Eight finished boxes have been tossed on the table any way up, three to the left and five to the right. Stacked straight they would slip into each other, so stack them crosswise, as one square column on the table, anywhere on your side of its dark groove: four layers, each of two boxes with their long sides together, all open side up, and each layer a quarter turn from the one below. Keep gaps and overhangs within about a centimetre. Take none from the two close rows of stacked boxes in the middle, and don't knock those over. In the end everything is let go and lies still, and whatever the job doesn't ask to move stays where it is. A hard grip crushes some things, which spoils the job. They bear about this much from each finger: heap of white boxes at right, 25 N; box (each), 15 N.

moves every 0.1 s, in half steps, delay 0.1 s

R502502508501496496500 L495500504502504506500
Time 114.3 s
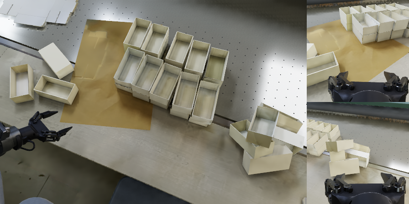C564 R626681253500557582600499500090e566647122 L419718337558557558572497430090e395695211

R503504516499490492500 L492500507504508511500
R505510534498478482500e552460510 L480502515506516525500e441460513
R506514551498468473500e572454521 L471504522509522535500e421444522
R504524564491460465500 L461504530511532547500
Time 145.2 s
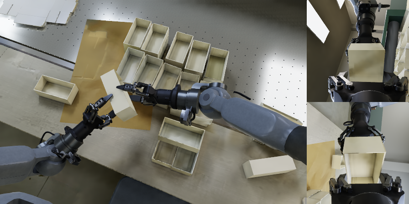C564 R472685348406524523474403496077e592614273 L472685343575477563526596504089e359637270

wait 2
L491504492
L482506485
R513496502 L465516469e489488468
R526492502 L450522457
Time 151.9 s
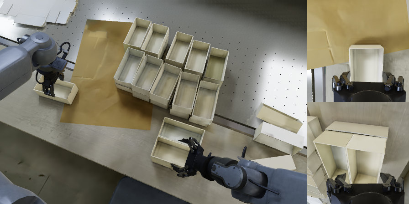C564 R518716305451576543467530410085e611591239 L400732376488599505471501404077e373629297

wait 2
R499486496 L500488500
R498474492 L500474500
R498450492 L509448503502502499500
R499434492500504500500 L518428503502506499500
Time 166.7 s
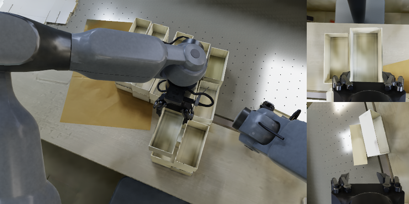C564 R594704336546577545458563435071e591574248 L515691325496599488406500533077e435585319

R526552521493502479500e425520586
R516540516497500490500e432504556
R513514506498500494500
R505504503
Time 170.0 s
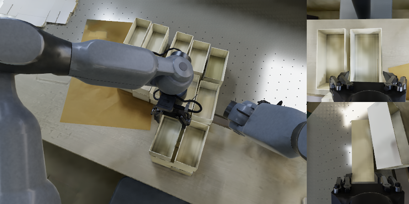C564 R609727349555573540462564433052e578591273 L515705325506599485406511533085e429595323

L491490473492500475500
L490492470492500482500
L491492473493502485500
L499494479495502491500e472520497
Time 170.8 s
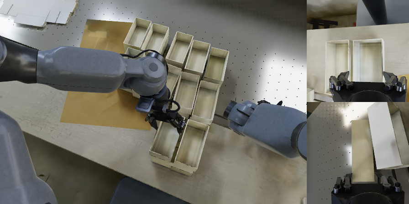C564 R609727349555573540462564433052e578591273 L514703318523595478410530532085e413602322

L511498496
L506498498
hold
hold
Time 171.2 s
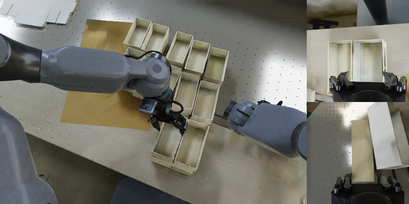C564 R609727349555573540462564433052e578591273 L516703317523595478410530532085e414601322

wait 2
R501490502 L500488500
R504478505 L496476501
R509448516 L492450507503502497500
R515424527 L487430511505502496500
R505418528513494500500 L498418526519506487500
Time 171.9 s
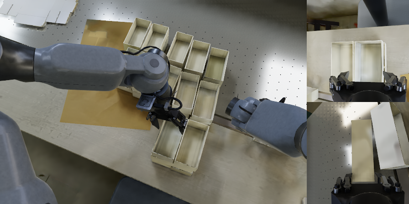C564 R610722349554574539462563433052e578588270 L514696318524595478410530532085e411599320

R494426525521488501500 L509418539531512479500
R467446502532480506500 L517420541538516475505
R451450497545472508500 L524424547541516472505
R434464479547468508500e579506440 L529428545544518473500e451526480
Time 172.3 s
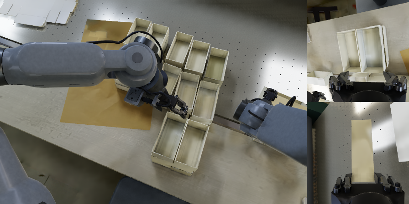C564 R603706355544562565470578445052e584581261 L518678329540591502420534550088e400598314

R432470472546468506500e575528459 L532432546546520472500
R422480469543468503500 L542438545544524475500
R422482467539468498500 L543444549541524478500
R412482468535468493500 L552448548535526484500
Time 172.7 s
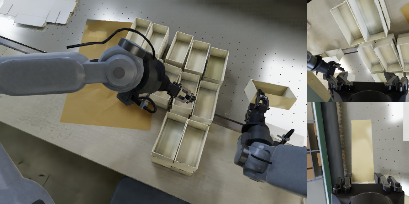C564 R590698353526538589480592467052e594585256 L525665339557580521434528570089e394602312

R412480468532468488500 L557454551530526490500e522490510
R402476469523466482500 L566472548516524497500e549470520
R400470472518466477500e504524511 L562492543502522506500
R398460477511466475500e503496495 L561516537494516508500
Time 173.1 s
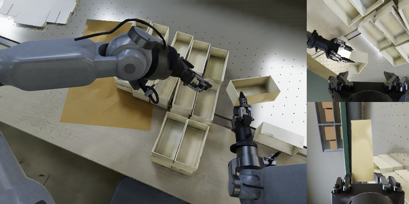C564 R567690347502513599500599487052e594591261 L540657348566573520454518587089e402600316

R408452477505470477500 L560536529490510509500
R419448484501474477500 L541536516494504506500e563464511
R431454489497476478500e479438473 L523526513e539458498
R451464493497482484500e497456465 L502514512
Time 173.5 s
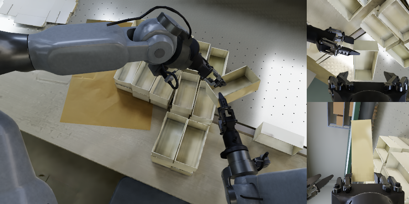C564 R550683343484515598519597488052e592586259 L550663351564576513457521588089e414596320

R477468499500492494500 L497506505
R490482501
R494490500 Le506482494
R496496499 Le506482494
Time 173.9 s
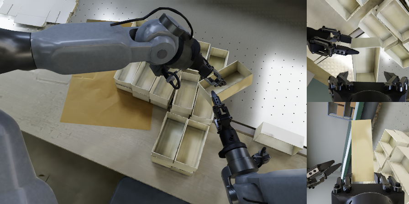C564 R548679343481516597522597489052e591581256 L550664352564576513457521588089e415593319

R498498501 L497500503
hold
R498496501
hold
hold
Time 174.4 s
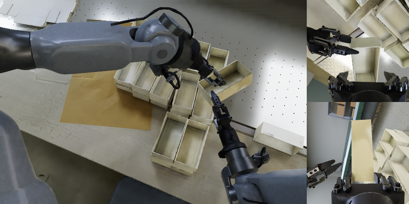C564 R547679343481515597522597489052e591581256 L550664352563576514457520588089e416592319

hold
hold
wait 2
L504506501
L509510501
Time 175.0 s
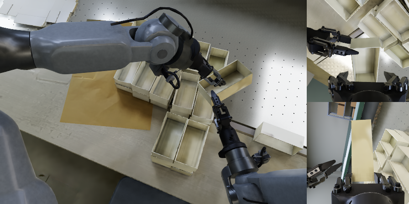C564 R547679343481515597522597489052e591581256 L550664352564576514457520588089e416592319

L518522505496500501500
L527532510496498499500e540486506
L531538511e546484504
L527538510498498501500
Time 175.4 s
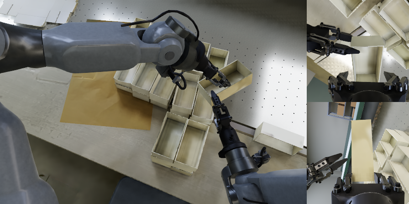C564 R547679343481515597522597489052e591581256 L555668353564576513456522587089e422591320

L523532507
L517530507
L512520504500500500495e523494501
L507512502500500500495e520488498
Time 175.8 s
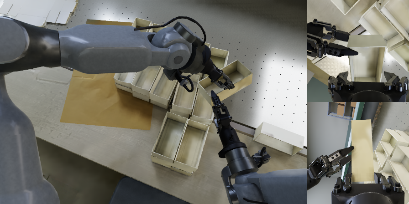C564 R547679343481515597522597489052e591581256 L560675354564575512456524587088e428591321

L501504502501500502494
L501502502501500502494
L500500500500500500494
L498502501500500500494
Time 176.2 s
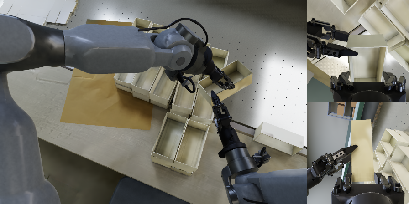C564 R547679343481515597522597489052e591581256 L560675354564576512456523587081e430590321

L498502501500500500494
L498502501500500500494
L498500501500500500494
L500500500500500500495
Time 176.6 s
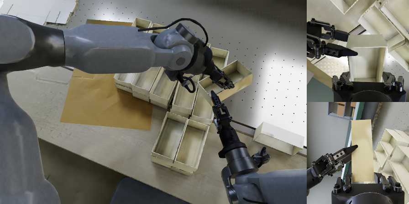C564 R547679342481515597522597489052e591580256 L560675355564576513456523587077e430590321

R500500500500500500538 L500500500500500500495
R500500500500500500538 L500500500500500500507
R500500500500500500528
R500500500500500500509
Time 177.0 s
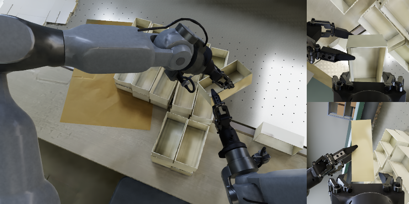C564 R547679342481515597522597489084e591580255 L560675355564576513456523587077e430590321

hold
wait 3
R503498489
R505496475
R513494449 L494490500
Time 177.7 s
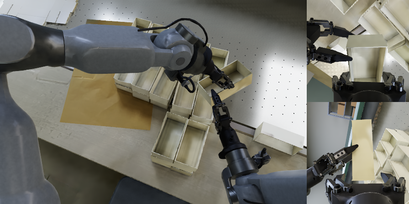C564 R547679341480515597522597489089e591580255 L560675355564576513456523587077e429590321

R519492429 L489480499
R541508438492506501500e533488447 L475456494500502500500e477466476
R559522455485510501500e532484443 L463440485501506502500e466456467
R586536480478514503500 L448444462508518504500
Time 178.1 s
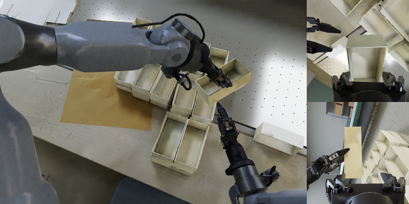C564 R552679329482519596522596485089e594577248 L556670353564576511457523587077e426587318

R603550492470518504500 L438458438510530505500
R614548507466520500500 L435482416509538508500
R614546513463520504500e486460452 L437494409511540507500e452464457
R611538518462520506500e491464448 L439510404509542510500e464460453
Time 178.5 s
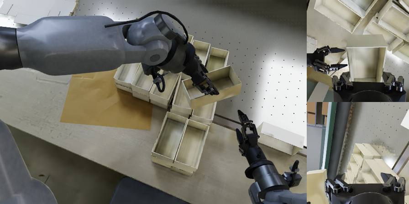C564 R571692327492543590515590459089e593570240 L544662340562578502478515596077e414582312

R611530518461524509500 L438516407512542511500
R607524518459524509495 L442526407511540509500
R604522516457522510495e499490484 L447530404511540507500e477478470
R604520514453522511494e514506491 L451546407509540508500e491476473
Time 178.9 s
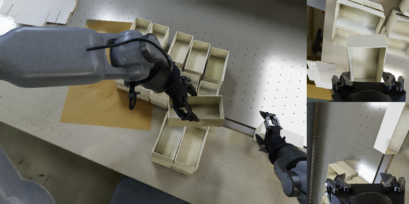C564 R595703327501574568497568426086e591565235 L530667319555583490511505599077e406577305

R597514514455524517494 L449558414509538510500
R590514512451524518494 L461566433507528508500
R589518502447522517494 L474566452504520505500
R583518502447520517494e533574567 L486554475501510502500
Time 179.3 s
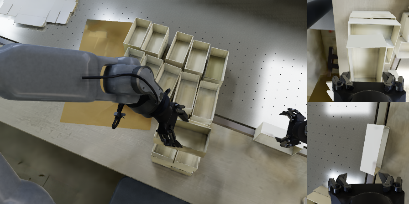C564 R610706326498592539478537410079e592569239 L523678306549586484531500595077e406576303

R578524493446520520494e540600577 L494538487
R555534495456520521494 L499518496
R546546491465514514500 L499508496
R521546493477508507500
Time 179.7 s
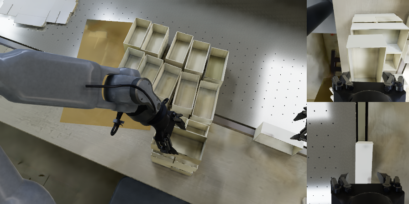C564 R623710323487599504463499407072e597585253 L522684304548586483534500594077e407578305

R508542499492504502500
R497524499
R498510501
hold
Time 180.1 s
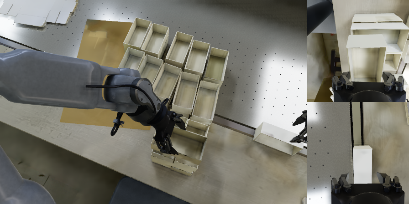C564 R625716322485599497461492408071e598593259 L522684304548586483534500594077e407578305

hold
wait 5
R503500497502500499500 L500504500
R508502491506500498500 L500510500
R510508486509498495500 L501524496
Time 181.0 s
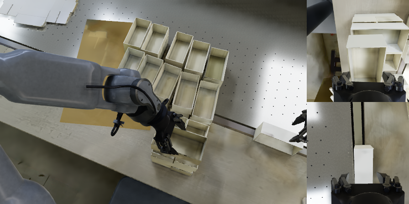C564 R625717323485599499461493408071e598593258 L522685304548586483534500594077e407578306

R510512486510500497500 L504534492
R501526489e518506484 L502534493
R498538492e516522497 L499528498
R491542497 L498518501
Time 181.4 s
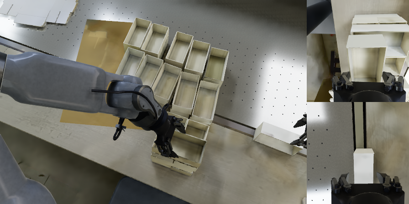C564 R627720321488599504461499408071e601592255 L523691303548586483534500594077e410580308

R494540496 L498512501
R497526497497500499495 L500506500502502499514
R499516498497500499495 L500504500500502500513
R499506503500498500494 L500502500500500500510
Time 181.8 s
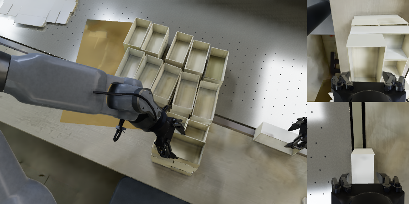C564 R625727321487599504460498408068e602595256 L522693303548586483534499594083e410581309

R501502502500498500494
R502500499500500500494
R502500499499500498494
R499500498499500498494
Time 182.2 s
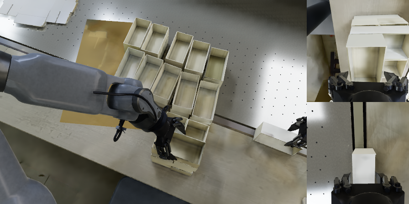C564 R625727321487599504461498408060e601596257 L522694303548586483534499594089e410581310

R499500498500500500494
R500498500500500500494
R502498499500500500494
R502500499500500500494
